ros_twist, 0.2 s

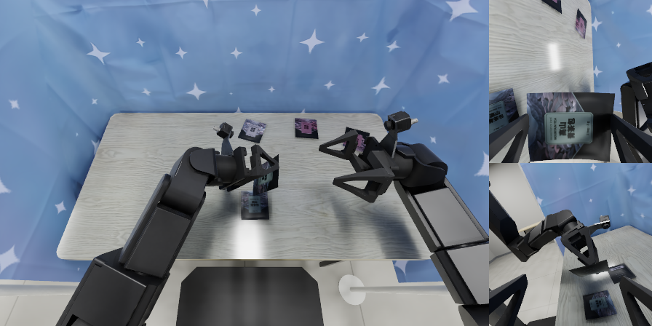R 429 -147 244, 1 100 -1, 94 -2 -35, 98. L 454 -17 162, 23 -81 -53, -9 -56 82, 85. Base. Camera 217 23 610, 50 0 -87, 0 -100 0

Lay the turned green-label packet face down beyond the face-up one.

right_twist: {linear: {x: 0.003, y: 0.206, z: -0.021}, angular: {x: -0.06, y: 0.05, z: -0.01}}
right_gripper: {position: 0.100}
left_twist: {linear: {x: -0.041, y: 0.046, z: 0.114}, angular: {x: -0.91, y: 0.61, z: 0.32}}
left_gripper: {position: 0.078}
cmd_vel: {linear: {x: 0.001, y: 0.000}, angular: {z: 0.00}}
